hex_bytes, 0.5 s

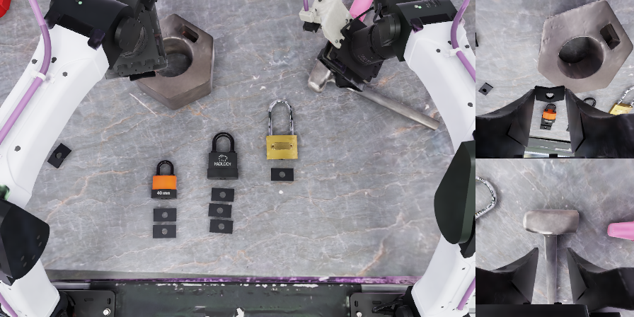R 194 801 286, -40 91 13, 44 7 89, 42. L -159 717 266, -10 94 31, 98 4 21, 42. Camera 851, 0 99 15, 100 0 0

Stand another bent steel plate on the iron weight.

7B98048B080080080086D75A9019047707FA987A39
